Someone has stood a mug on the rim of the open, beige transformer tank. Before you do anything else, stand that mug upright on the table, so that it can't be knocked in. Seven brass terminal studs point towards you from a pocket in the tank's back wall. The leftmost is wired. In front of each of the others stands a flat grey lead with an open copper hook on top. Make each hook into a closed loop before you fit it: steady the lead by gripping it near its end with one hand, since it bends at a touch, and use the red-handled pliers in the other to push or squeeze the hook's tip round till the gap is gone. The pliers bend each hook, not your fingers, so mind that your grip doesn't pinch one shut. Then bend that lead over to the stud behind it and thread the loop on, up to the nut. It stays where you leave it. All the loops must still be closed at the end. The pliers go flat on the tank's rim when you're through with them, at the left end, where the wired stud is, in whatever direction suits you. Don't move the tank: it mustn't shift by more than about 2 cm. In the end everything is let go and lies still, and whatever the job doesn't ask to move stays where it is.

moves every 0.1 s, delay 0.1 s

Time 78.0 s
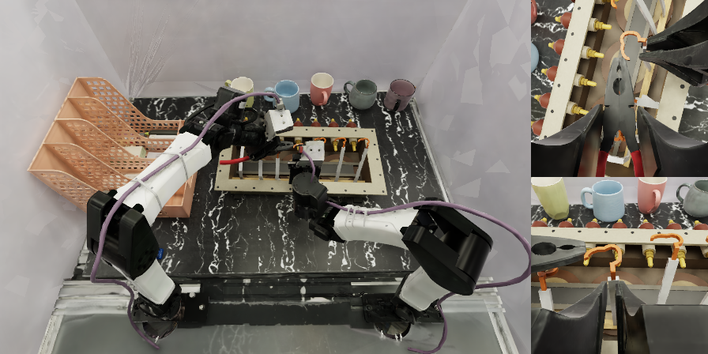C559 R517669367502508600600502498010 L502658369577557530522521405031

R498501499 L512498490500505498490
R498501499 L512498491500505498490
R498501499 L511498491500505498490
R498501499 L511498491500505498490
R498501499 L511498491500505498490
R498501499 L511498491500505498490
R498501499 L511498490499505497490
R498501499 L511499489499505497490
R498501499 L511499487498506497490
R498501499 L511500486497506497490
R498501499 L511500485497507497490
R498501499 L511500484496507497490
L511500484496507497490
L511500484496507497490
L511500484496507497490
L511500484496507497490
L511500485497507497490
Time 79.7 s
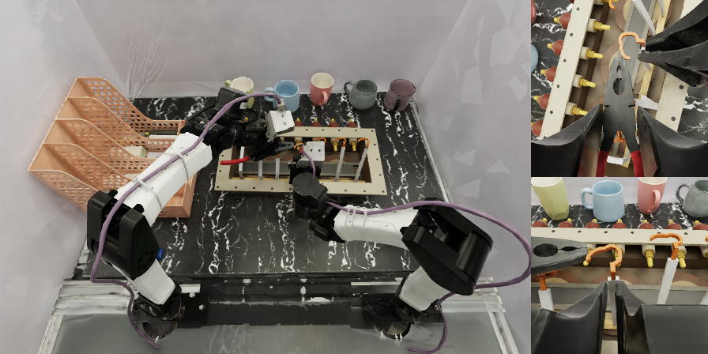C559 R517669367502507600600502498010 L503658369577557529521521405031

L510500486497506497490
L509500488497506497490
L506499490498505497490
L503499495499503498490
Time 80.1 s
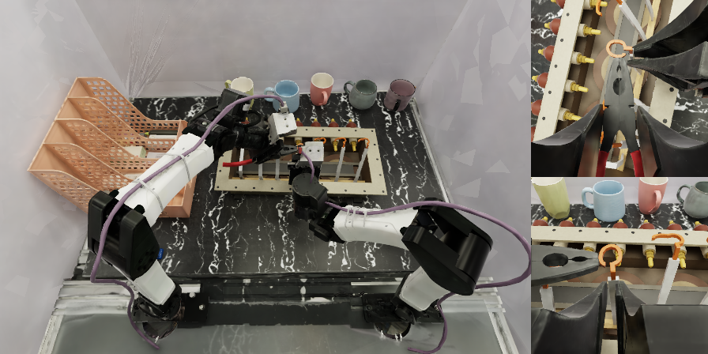C559 R517669367501507600600501499010 L505658365579556523516518403031

hold
L494501507502497501490
L494501507502497501490
L492501505501497501490
L489501502501498501490
R501501497501501502492 L476500500
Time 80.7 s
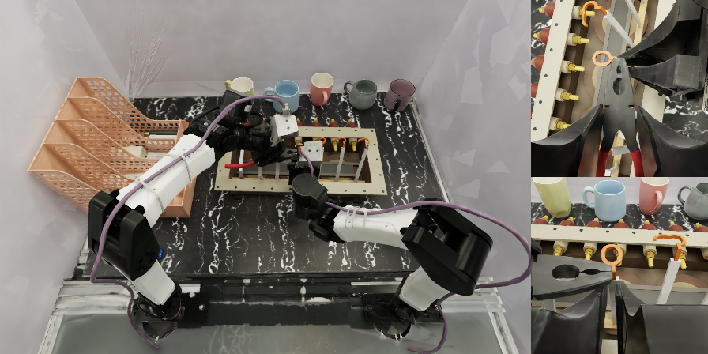C559 R517669367501507600600500499010 L507657363581555520513516402031

R501502492502502501492 L463499497501499501490
R501503484505503501492 L450499498501498502490
R502504477507504501492 L441498499500496503490
R502504476507505502492 L444497503502494504490
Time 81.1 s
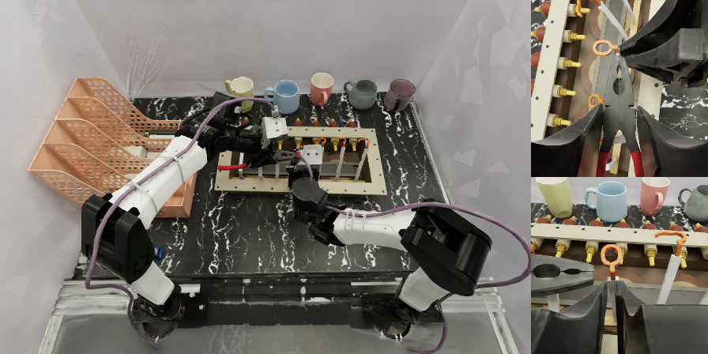C559 R516670363500504600600499500010 L499657362583552517511515402031

R502505477505506502492 L452498503502495504490
R503504479503508502492 L460500500501496505490
R505503489496509502492 L471502498500497505490
R507501498489510503492 L477503498500496505490
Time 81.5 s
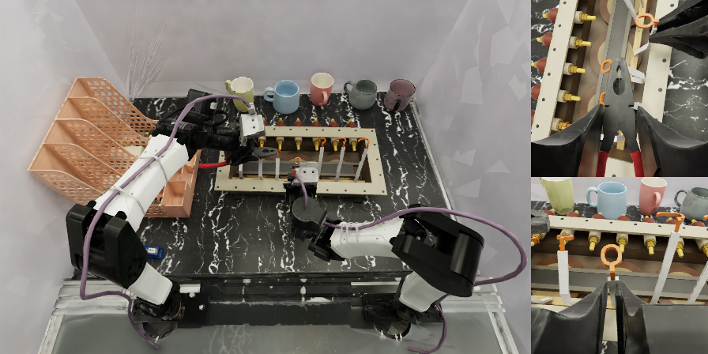C559 R514672356502503600600495498010 L489657364583552519513517402031

R508499508482511504492 L483501498500496505490
R509500512477512503492 L485501499500496504490
R510501514474512503492 L485501500500495504490
R511502515473511504492 L485501500500495504490
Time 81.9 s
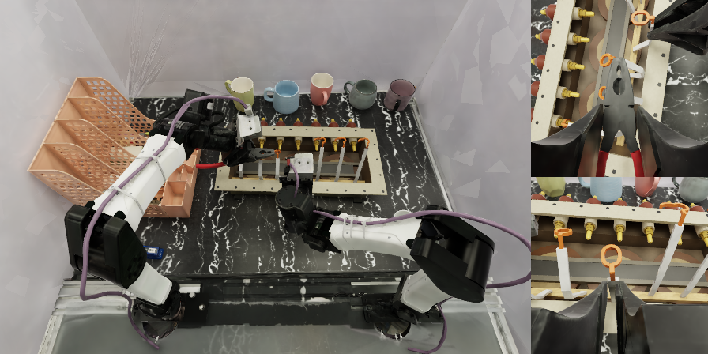C559 R514672358508521598600493494010 L488656363583552519512517402031

R511504515473510504492 L486501500500495504490
R511505515473509503492 L488502501500496504490
R511506515473508503492 L492504503500497504490
R512507515473508502492 L495506504500497503490
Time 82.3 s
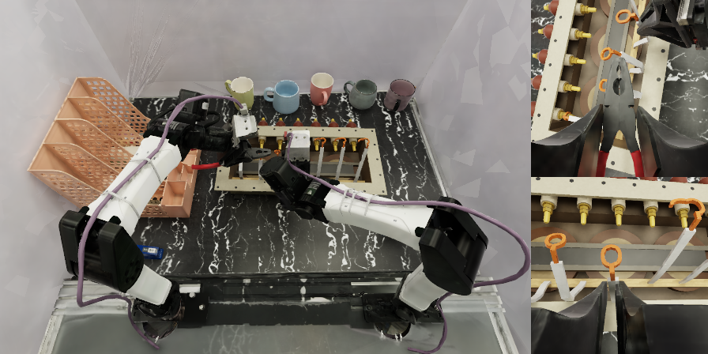C559 R514673362511550586599492492010 L485656362582554521514517403031

R511508514474507502492 L497505503500498502490
R511508514475506501492 L499503503
R511507512480505500492 L500501503
R511506510485505500492 L501500502
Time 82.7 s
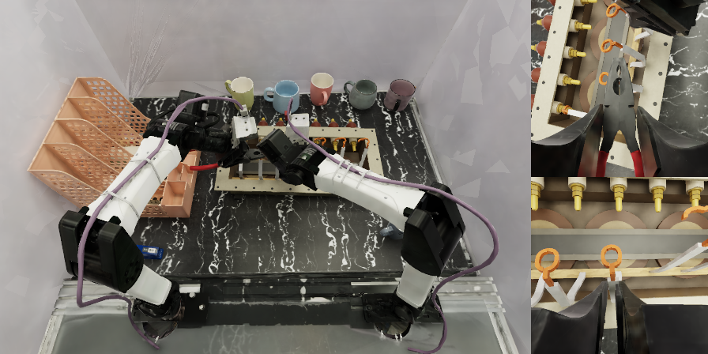C559 R514674365512568572599491492010 L485657363580555522515517403031

R511504507492505499514 L501499502
R511502506496505499510 L501499502
R511501505498505499509 L501499502
R511494511503505499500 L501499502
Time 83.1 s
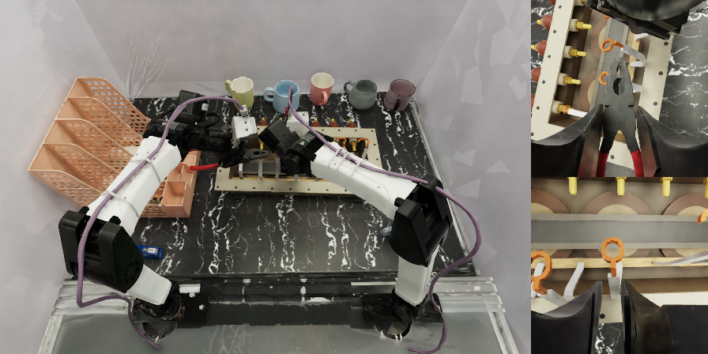C559 R514679363511578561599491494020 L485657363580555522515517403031

R511486515507506499500 L501499502
R511483518509506499500 L501500502
R510482515511506499500
R509482511514506499500
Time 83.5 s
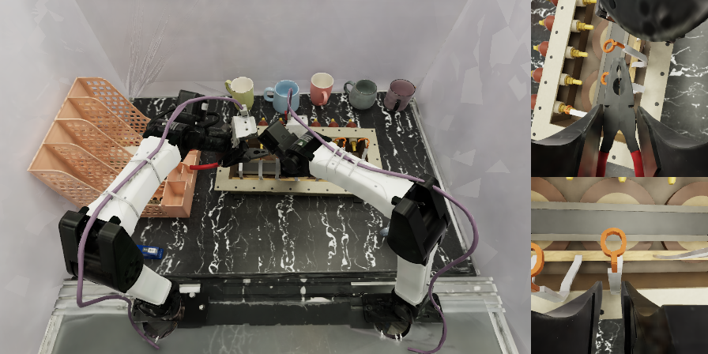C559 R515679363512578562599490493020 L485656363580555523515518403031

R507481502519505499500
R506481493524504500500
R505478487529502500500
R502475487532501501500
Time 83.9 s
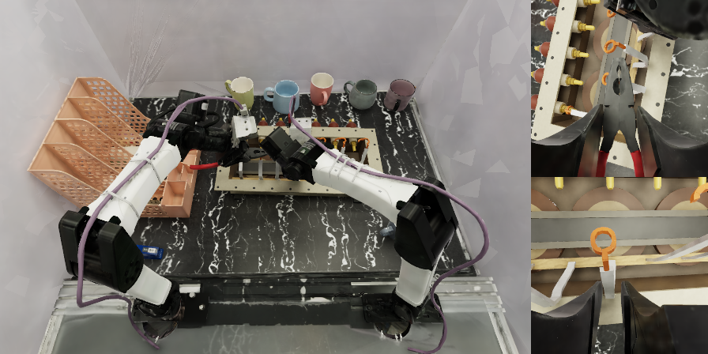C559 R516679359514568572599490491020 L485656363580555523515518403031

R501473495534501503500 L504501501
R501473503536500505500 L506502503498500500490
R501473507536499505500 L517503511495499499490
R500472507536499506500 L527504518493498499490
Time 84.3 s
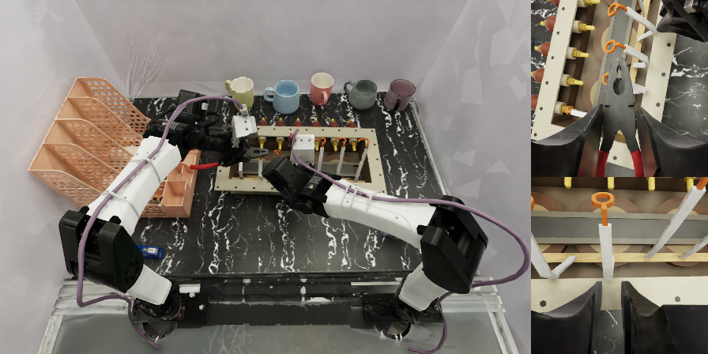C559 R517679355509548587600493493020 L486658365580555522516515403031

R499468507534499506500 L536502525492496498490
R500466507533499507500 L542500527492496498490
R501466506528500507500 L535497523493495499490
R512466508524501506500 L534496525493494499490
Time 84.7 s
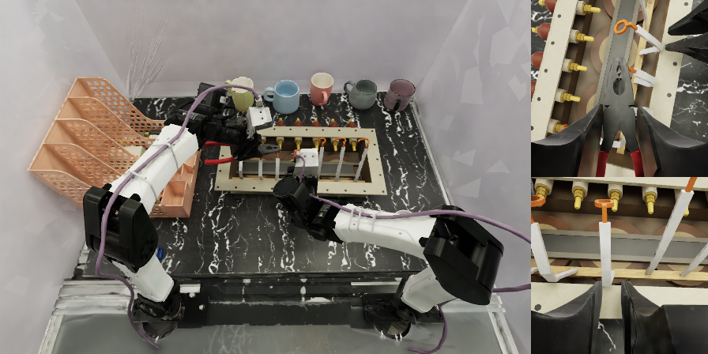C559 R518679356504529595600495497020 L496660371581556518517507402031

R520466510521501506500 L534497525492494499490
R524470510518501505500 L531498522493494499490
R531473515515502505500 L533501519492495499490
R531476519512501504500 L531502514490495500490
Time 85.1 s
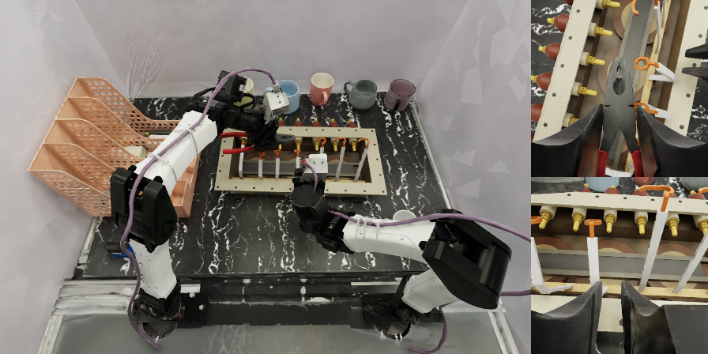C559 R523675358503516599600498497020 L505661379581555518521501402031

R528479518509500503500 L528499514492496500490
R520482518507499503504 L525498507492497500490
R511485517506498502500 L518499498492498500490
R507489515505498501500 L515499494492499500490
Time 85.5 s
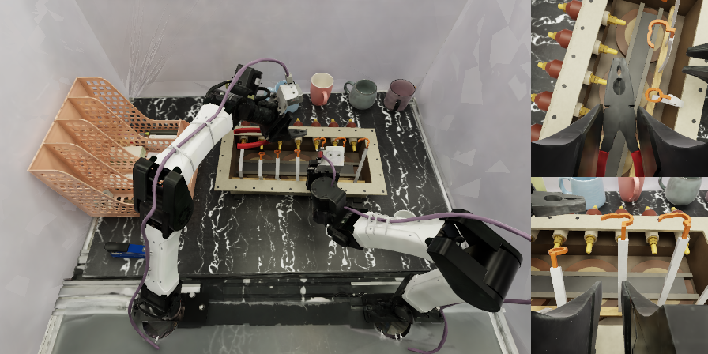C559 R531672365504511599600501496023 L514662384582555516523494403031

R504491511504499501500 L511498493494500501490
R502493510503499501500 L509497493496500501490
R500494511503500500500 L507497491497501500490
R500493513503500501500 L506496490497501500490
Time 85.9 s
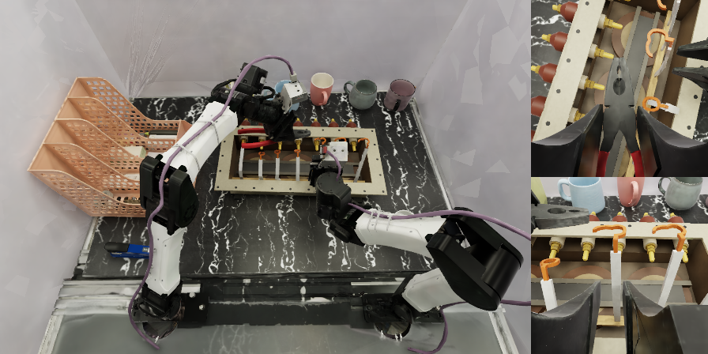C559 R531672367503512599600500497023 L515662384582555515523492403031

R500491514504500501500 L506496490
R499488512505500502500 L506496490
R499486512505500502500 L506496491
R499486512505501502500 L506496491
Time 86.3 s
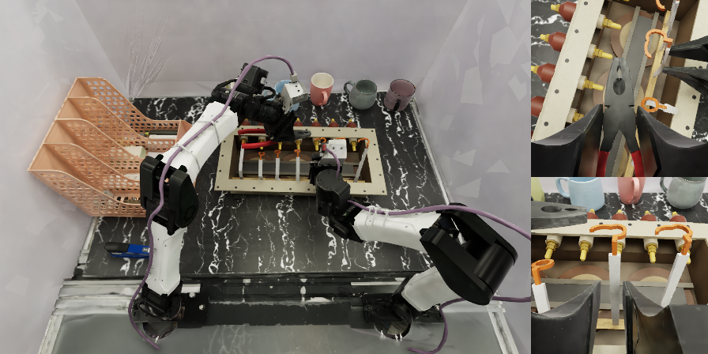C559 R532674369503513599600500497023 L515662383582555514523491403031

R499485511505501502500 L505496491
R500486508505501502500 L505496492
R500486506505501502500 L503495495
R500487505505501502500 L501495498
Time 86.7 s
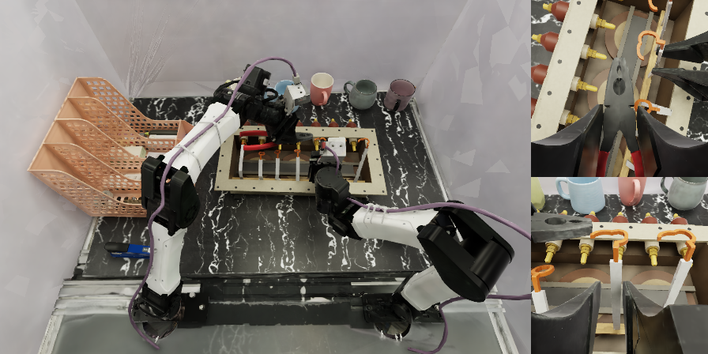C559 R531674370503512599600500497023 L517662381582556512522489403031

R500487505505501501500 L499494500
R500487506505501501500 L499495501
R500488505504501501500 L499496501
R501491504503500501500 L499496501
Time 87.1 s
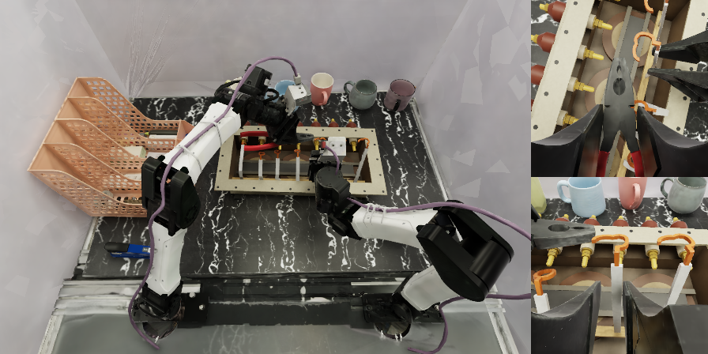C559 R531672371503510599600501497023 L517662381582556512522489403031

R501494502 L499496501
L500496501
L500497500
L500497500
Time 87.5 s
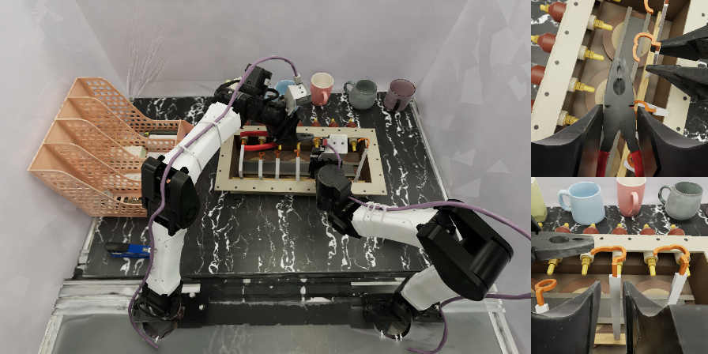C559 R532670372504508600600501496023 L517662381582556512522489403031

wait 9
L500498498499501499490
L500498496498502499490
L500498495497502498490
L500498493497503497490
R500502499499501500478 L500500494497503498490
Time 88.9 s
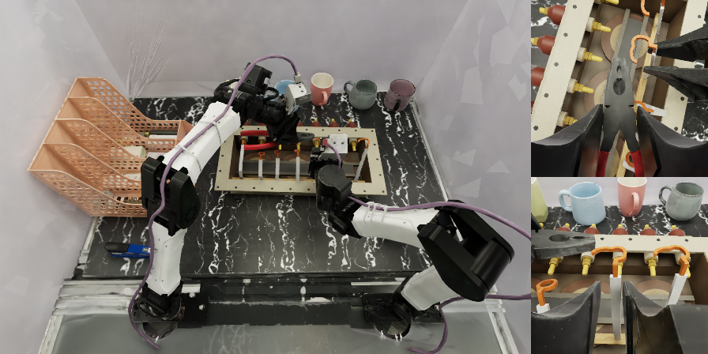C559 R532670372503508600600501497023 L517661380583555511521488403031

R500502499500501500478 L499501495497502499490
R500501499500500500485 L498502497
R499501500500500501492 L498502498
R499501500500500501492 L498501499
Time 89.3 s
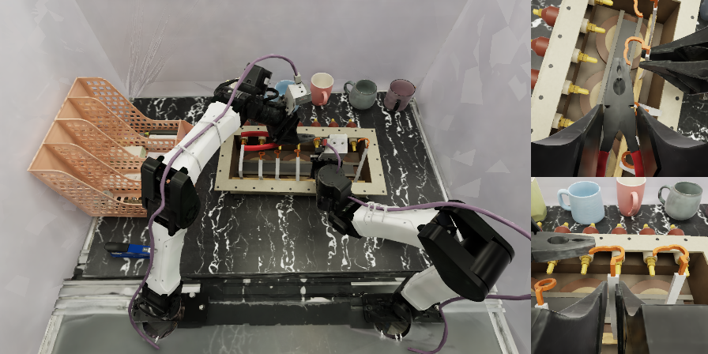C559 R532670372504508600600500496010 L518660379583555509519486403031

R499501500500500501492 L498501500
L498501499
L499501500
L499502500
L500502500
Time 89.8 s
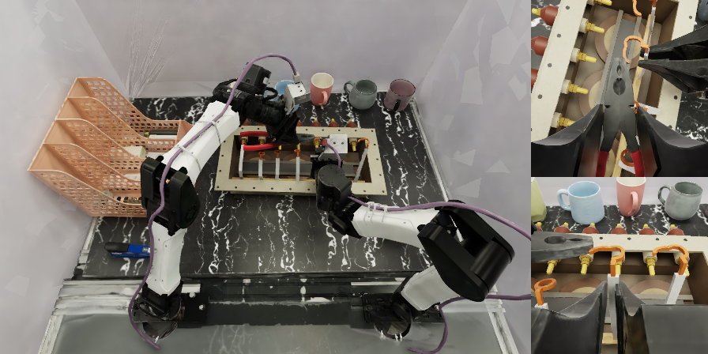C559 R532670372504508600600500496010 L517660379584554508519485403031

L500503500
L500503501
L500503501
L500503501
L500503501
L500503501
L500503501
L500503501
L500503501
L500503501
L500503501
L500503500
L500503501
L500503501
L500503500
L500503501
L500503500
L500503500
L500502500
L500503501
L500502500
L501503500
L502503499
L503503497
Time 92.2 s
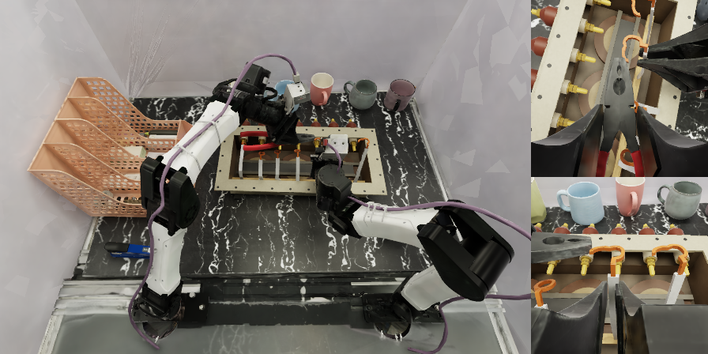C559 R532670372504508600600501496010 L517660379584554508519485403031

L503502496499501500490
L505499494
L505496494499502499490
L507496493
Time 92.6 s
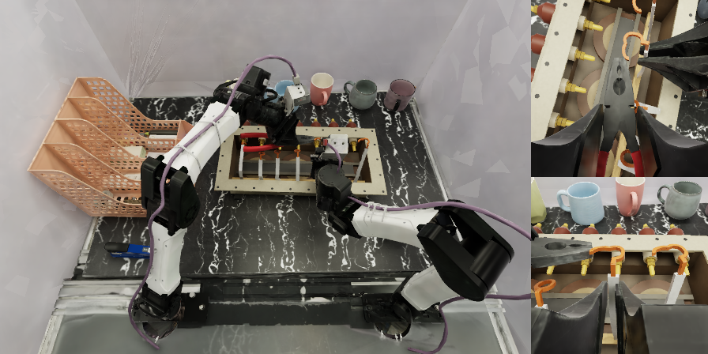C559 R532670372504508600600502495010 L517661379584554508519485403031

L508495494500502498490
L509495494501503498490
L511494493501503498490
L513494493502503498490
L515494492502504498490
L515494492502504498490
L515494492502504498490
L515494492502504498490
L515494492502504498490
L515494492502504498490
L515494492502504498490
